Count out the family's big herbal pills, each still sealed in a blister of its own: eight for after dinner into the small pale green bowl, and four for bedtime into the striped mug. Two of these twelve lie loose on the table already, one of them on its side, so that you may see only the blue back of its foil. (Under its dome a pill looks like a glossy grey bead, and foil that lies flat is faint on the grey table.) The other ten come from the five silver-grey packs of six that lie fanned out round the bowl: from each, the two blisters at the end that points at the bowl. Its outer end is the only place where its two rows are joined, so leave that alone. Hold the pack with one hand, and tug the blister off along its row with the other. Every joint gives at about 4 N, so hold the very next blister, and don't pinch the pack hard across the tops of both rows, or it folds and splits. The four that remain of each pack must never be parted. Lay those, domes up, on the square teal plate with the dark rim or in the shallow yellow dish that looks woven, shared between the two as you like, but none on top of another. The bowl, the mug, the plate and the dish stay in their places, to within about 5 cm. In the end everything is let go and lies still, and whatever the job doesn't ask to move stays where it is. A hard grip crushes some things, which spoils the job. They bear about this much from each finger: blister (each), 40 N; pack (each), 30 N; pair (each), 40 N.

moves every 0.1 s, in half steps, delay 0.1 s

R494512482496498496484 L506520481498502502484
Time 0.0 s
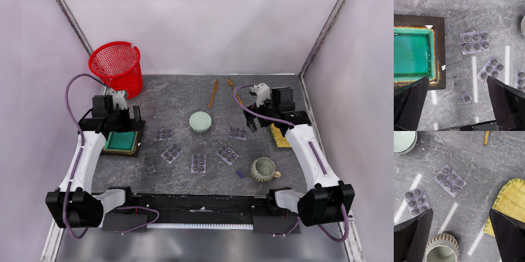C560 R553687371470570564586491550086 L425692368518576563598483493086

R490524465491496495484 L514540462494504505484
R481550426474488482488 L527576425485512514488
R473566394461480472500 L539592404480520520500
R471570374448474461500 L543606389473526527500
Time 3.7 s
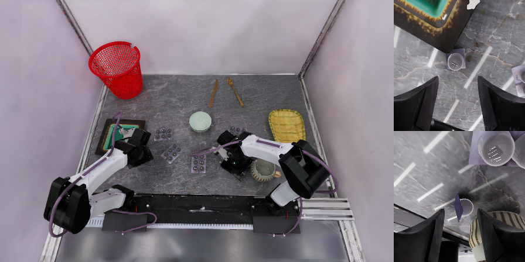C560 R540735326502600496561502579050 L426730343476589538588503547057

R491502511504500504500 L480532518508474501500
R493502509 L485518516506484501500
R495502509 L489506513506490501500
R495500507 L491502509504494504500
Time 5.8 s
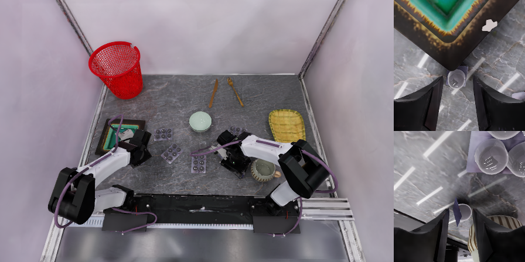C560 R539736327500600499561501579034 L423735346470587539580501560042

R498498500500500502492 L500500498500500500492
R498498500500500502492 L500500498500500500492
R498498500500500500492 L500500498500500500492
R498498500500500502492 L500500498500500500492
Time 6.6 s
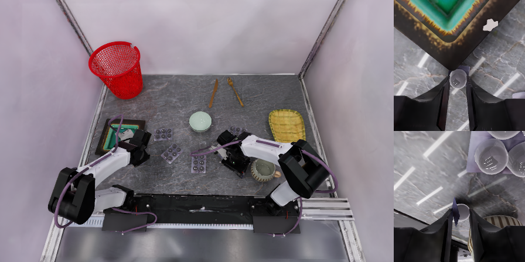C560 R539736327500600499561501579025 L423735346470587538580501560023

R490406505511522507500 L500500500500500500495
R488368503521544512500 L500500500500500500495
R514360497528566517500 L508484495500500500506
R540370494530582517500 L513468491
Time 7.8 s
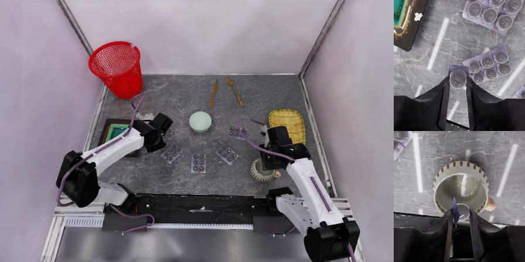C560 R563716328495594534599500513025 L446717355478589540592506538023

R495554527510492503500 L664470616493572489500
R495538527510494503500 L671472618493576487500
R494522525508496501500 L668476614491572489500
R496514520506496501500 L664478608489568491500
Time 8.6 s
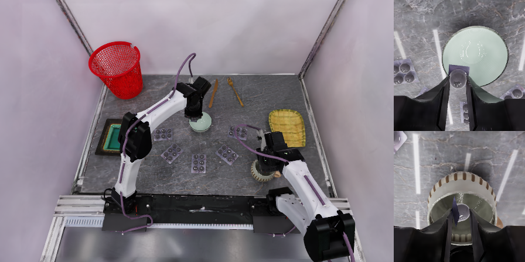C560 R562725330494593536599500517025 L490714391502592540599502489023

R498510504 L532582497490516499500
R500506502 L526576499496512496500
L526562501499510494500
L529550505501510492500
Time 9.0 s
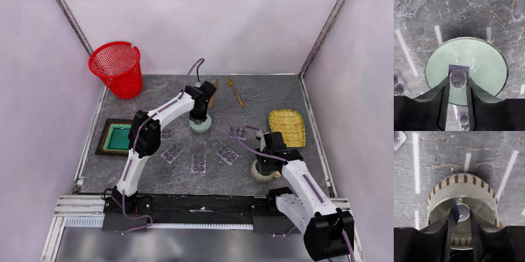C560 R562727331493593536598500518025 L492725391500594535599505485023

L529530507503510490500
L529518507503510490500
L529512505501510492500
L527506505501510492500
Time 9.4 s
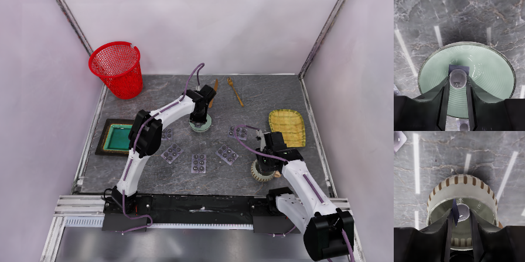C560 R562726331493593536598500518025 L492730392501594535599505485023

L526504503501510492500
L526506503501510492500
L524506504499508494500
L518506500500506496500
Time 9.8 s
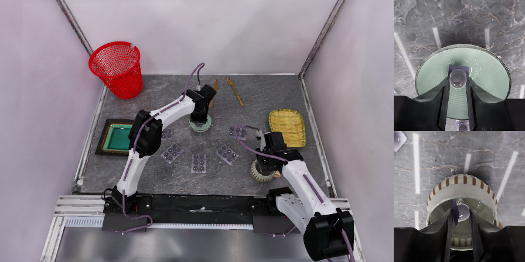C560 R562727331493593536598500518025 L494729392504593536599503483023

L510504499
L506494503
L505488506
L503488506
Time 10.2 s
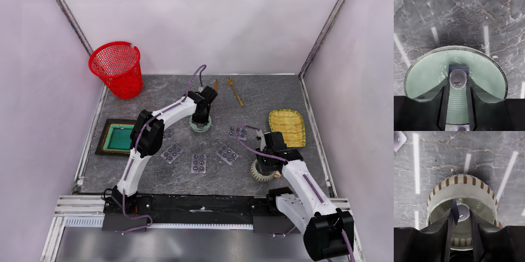C560 R562727331493593536598500518025 L495732391505594534598502480023

L501488506
L501488506
L500490504
L498492502
L498494500
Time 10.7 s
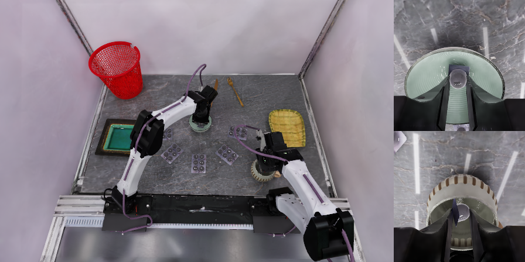C560 R562727331493593536598500518025 L496731392506594535598501480023

L498494500
L498494502
L498494500
L498494500
L498496500
L498496500
L498496500
L498496500
R500500500500502500514 L498496500500500500518
R500500502500502500508 L498496500500500500518
R500500500500500500506 L498496500500500500514
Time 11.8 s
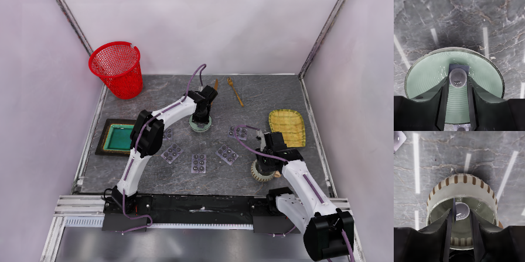C560 R562727331493593536598500518031 L496731392506594535598501480032

L498496500
R500480500 L498472500
R500460502 L498450500
R497414512500502500500 L498404484502498500500
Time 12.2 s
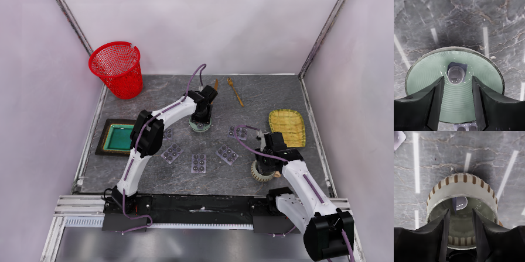C560 R562726330493593535598500518033 L496730392506594535598501480040

R495372527 L496372464504498500500
R489378573504512500500 L487388407508492501500
R484412602498522500500 L484416357514488501500
R481460631492532501500 L482468317516484502500
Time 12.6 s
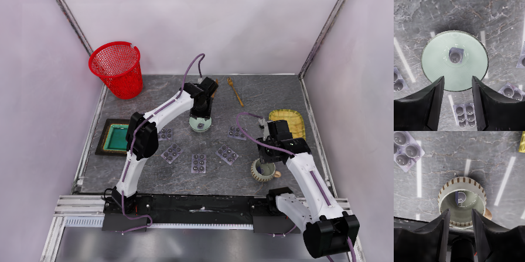C560 R561709337492591540599501517033 L496713387507592539598501481040

R481484651492538499500 L488506316520480500500
R480486663502540498500 L495548346524474498500
R479474675514542497500 L493578366526470495500
R480474661516536496500 L492596400524470496500
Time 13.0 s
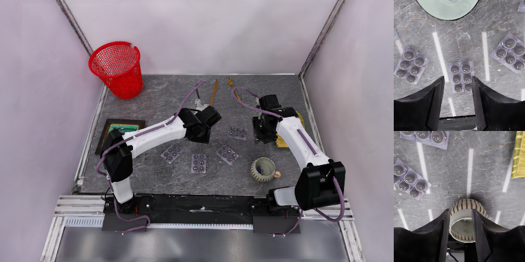C560 R558708357498595530600501501033 L493710355505588546599503483040

R480478643514530497500 L495600426521472494500
R484482606510520497500 L498580464517476492500
R488484580510514497500 L500564484515480492500
R492486545508508497500 L500538502512484495500
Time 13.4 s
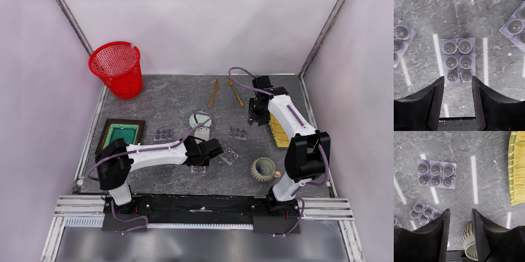C560 R556706377503594534599502488033 L493722340502585553599503490040

R494488525506506495500 L498528504508488497500
R495490515504504496500 L494524503506492501500
R495490515504504496500 L490526501505496506500
R495492513 L486528499503496508500
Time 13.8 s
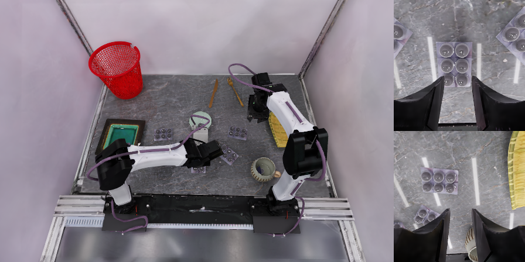C560 R556706380503594535599502486033 L494723341503583556600499496040

R495494513 L486528499503498508500
R497494510 L486526497501498508500
R499496506 L490522497501498506500
R502498504 L494516499
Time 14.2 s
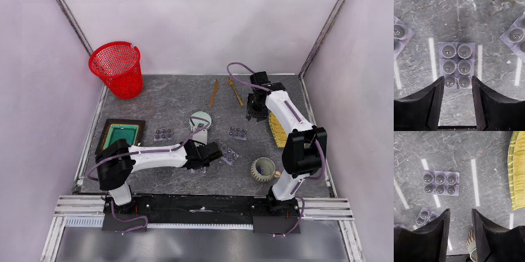C560 R555705381505593535599501485033 L493724341502582557600500497040

L496512500
L498508500
hold
hold
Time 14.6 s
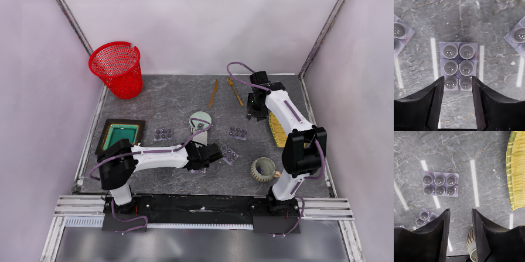C560 R555705382506593536599500484033 L492726341500582557600502497040

hold
hold
L500498500498500500522
L500498500498500500522
L500510504498502500517
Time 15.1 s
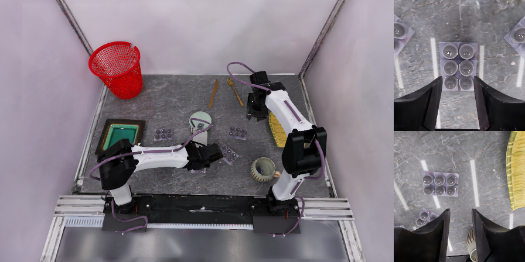C560 R555705382506593536599500484033 L492726341500582557600502497053

L501522510
L503538512498504500500
L503552510498506502500
L501546508498506502500
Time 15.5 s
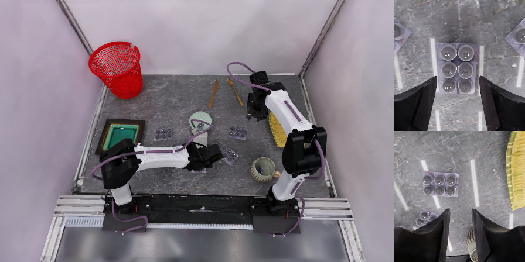C560 R555705382506593536599500484033 L492729342500582557600502497062

L505534506500506500500
L507514505500506498500
L507504505500506496500
L504500504
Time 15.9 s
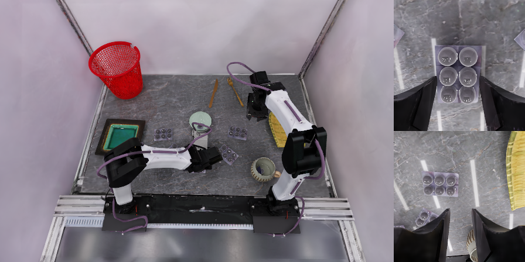C560 R555705382506593536599500484033 L492735342500582557600503497062

hold
hold
hold
hold
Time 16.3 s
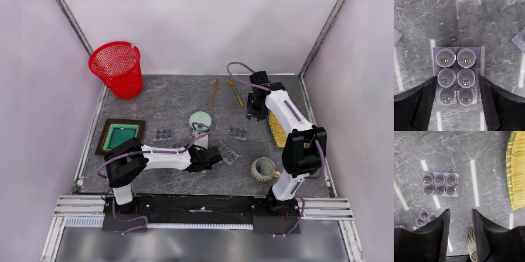C560 R555705382506593536599500484033 L493735343501582557600502496062

hold
L504498498
L504498498
L502498498
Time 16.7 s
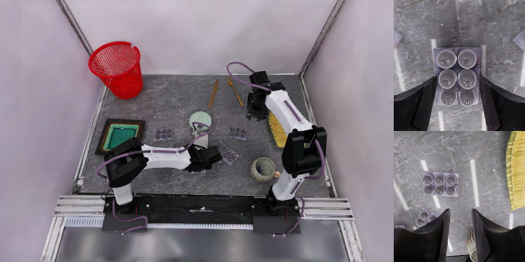C560 R555705382506593536599500484033 L493735343501582557600503494062

hold
hold
L502496502
L502496502
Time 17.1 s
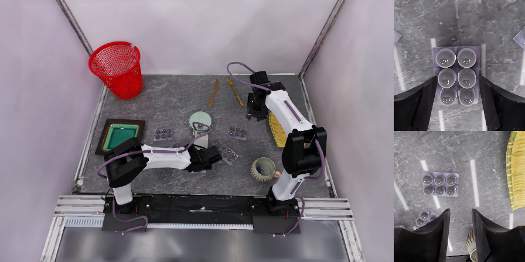C560 R555705382506593536599500484033 L493735342501583556600502494062

R498500500500500500513 L502496502502498500494
R498500500500500500513 L500496502500498500494
R498500500500500500509 L500496502500498500487
L502496502502498500487
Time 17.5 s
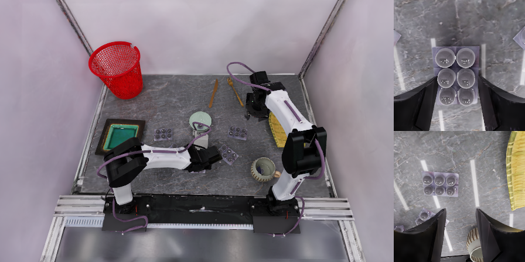C560 R555705382506593536599500484046 L493735342501583556600502494057

L502496502502498500487
L502496502500498500487
L502498500500500500487
L502496500500500500494
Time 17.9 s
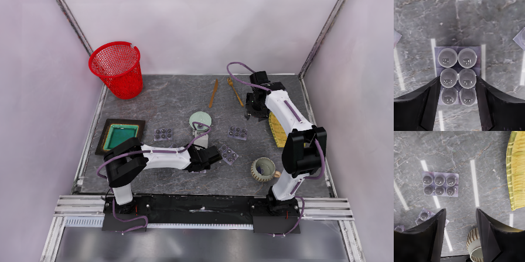C560 R555705382506593536599500484046 L493735343501583556600502494050

R472498501501498506500 L502474502500500500494
R444496502499498510500 L500450502500500500494
R390494505496498524500 L483412532500504478504
R350494507494498537500 L464380562498510456500
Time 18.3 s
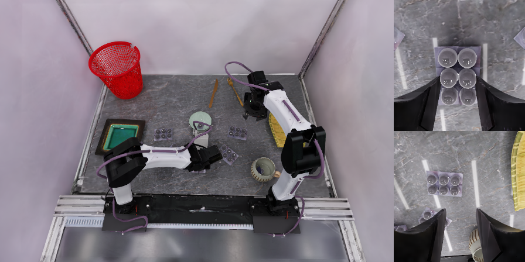C560 R551704382503593536599502486046 L492733343501583556600503494050

R324494506489500549500 L443388590497518434500
R315494502486502558500 L435420599499526426500
R311492501482504564500 L456466585499538426500
R309488503483504568500 L479488572499546428500
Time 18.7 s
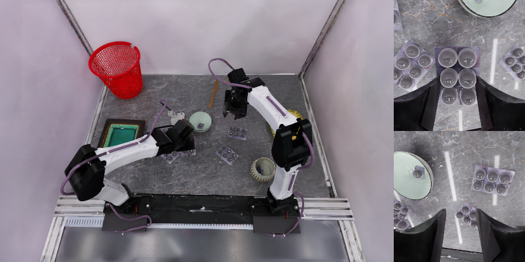C560 R526704384483593532597521489046 L478716358523580556596473499050

R306484507485504570500 L495480571503550425500
R300480512487502570500 L499462572508550423500
R315476514490502561500 L497458575513548426500
R331472517493502553500 L495464569513546432500
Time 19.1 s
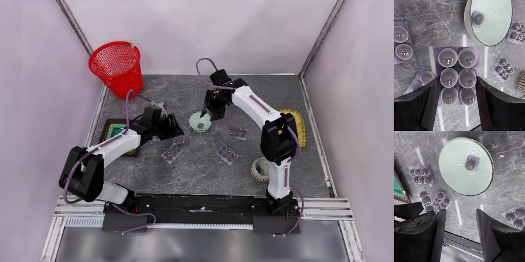C560 R498704385458587525587546486046 L468716372550570550583444495050

R369472515496504539500 L501464554515542446500
R399472514499504528500 L507452550518536458500
R439476510500504520500 L519444534523530472500
R467482509499504514500 L524450520522526480500
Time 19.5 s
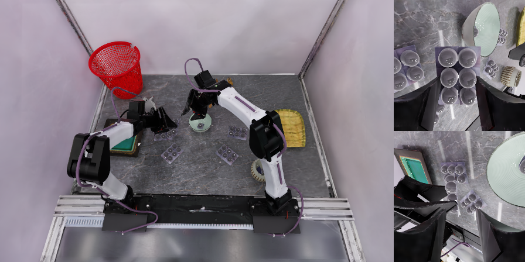C560 R479703386444580523579559485046 L463716380568559544568428491050

R484488506499502510500 L525468506519522486500
R488490505501502508500 L520478504515518488500
R491490507501500508500 L519480506515516490500
R491490507503500508500 L519480508515514490500
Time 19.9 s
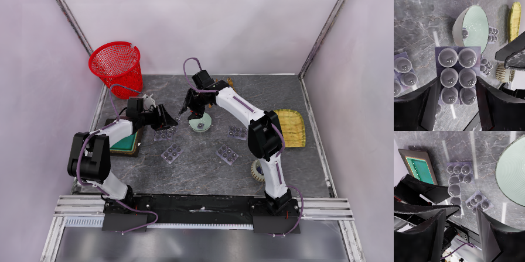C560 R477702386443579523577561483046 L464713381572555542565425486050

R492492505503500506500 L515482509513512493500
R494494505 L511486507510508495500
L507490505506504497500
L502496502
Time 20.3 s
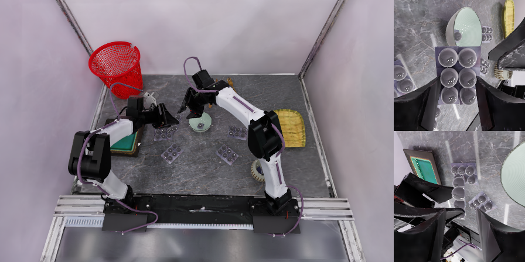C560 R476701387441577524576563484046 L466711382576550542561424479050

hold
L498504498
L498504498
L498504498
L498504498
L498504498
L500504498
L498504498
L498504498
L498504498
L500504498
L500504498
L498504498
L498504498
L498504498
R490518505
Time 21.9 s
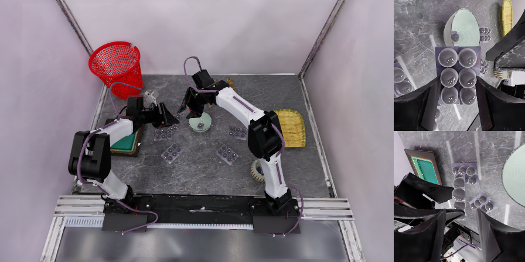C560 R475701387440577524575564484046 L466710382577549542561424477050

R479536510
R465550510
R453562509
R458546506
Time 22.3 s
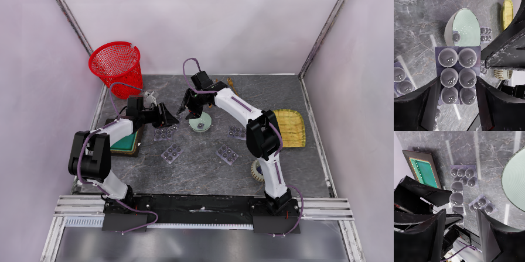C560 R474705387441577523576563483046 L466710382576549542561424478050

R471522507
R481500512
R485490516
R487492515
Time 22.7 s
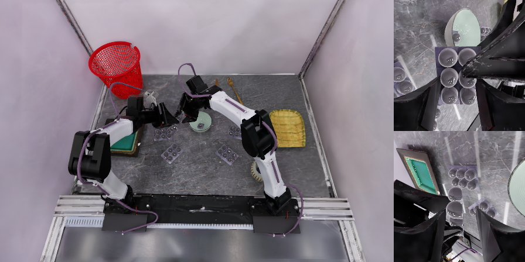C560 R470709386440577521576563483046 L466710382576549542561424478050

R487492515
R491496511
R491500509
R491500509
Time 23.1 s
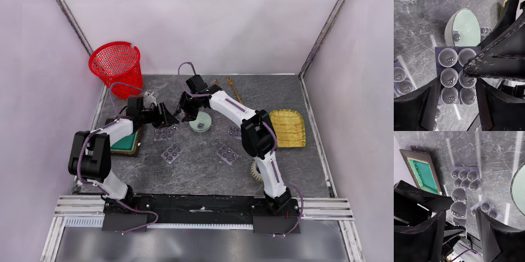C560 R469708387440577522575564484046 L466710382576549542561424478050

R491500509
R493500507
R496500502
hold
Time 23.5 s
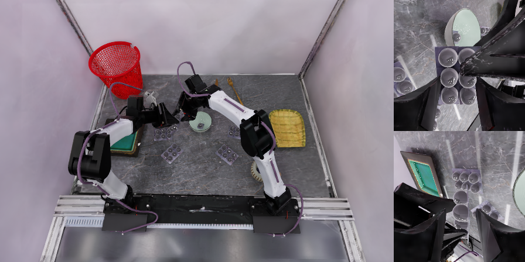C560 R468708388440577523575564484046 L466710382576549542561424478050

hold
hold
hold
R498500504500498500495
R499500506500498500495
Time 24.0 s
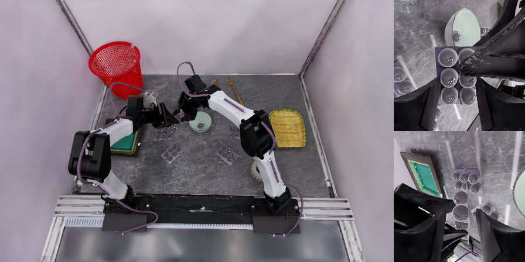C560 R468708388441577523576563484045 L466710382576549542561424478050

R498502504500498500492
R504506498498500498492
R506508495496500498492
R506508495496500498492
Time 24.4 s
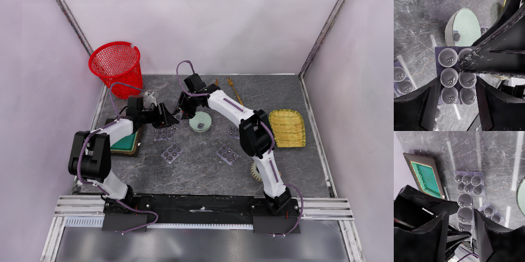C560 R467708389440576524575564484035 L466710382576550542561424478050

R504506496498498498492
R504506498498498500492
R502502498498498500492
R500500498500498502492
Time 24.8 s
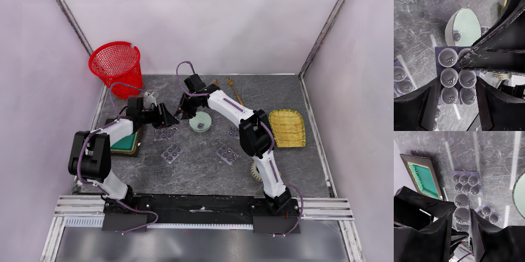C560 R468709389442578524576563483025 L466711382576550542561424478050

R500498500500498502492
R498498500500498502492
R501498506500498502495
R501496510500498502495
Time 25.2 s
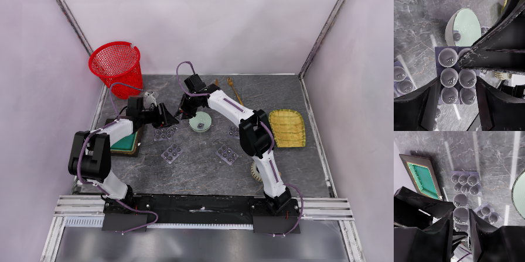C560 R468709389442578524576562483022 L466711382576550542561424478050

R504496524500498502506
R505494534
R522494542
R537492551504502498500 L506496497
